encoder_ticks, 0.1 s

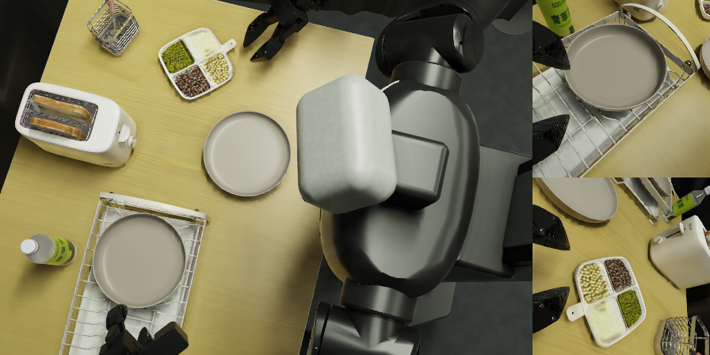R joints 38 -54 -14 -102 -47 14 40, 336 -348 71, 54 61 -58, 55 -78 -30, 47. L joints 4 67 -1 -105 -17 -25 -65, 403 318 165, 22 -39 -89, -73 54 -42, 57. Camera 157 181 1353, 5 -18 -98, -97 -25 0
2484,1437,1894,885,1517,2209,2499,47,2098,2814,2036,855,1857,1758,1311,57

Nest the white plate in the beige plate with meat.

2456,1455,1911,930,1552,2150,2530,48,2016,2809,1970,901,1836,1683,1295,55
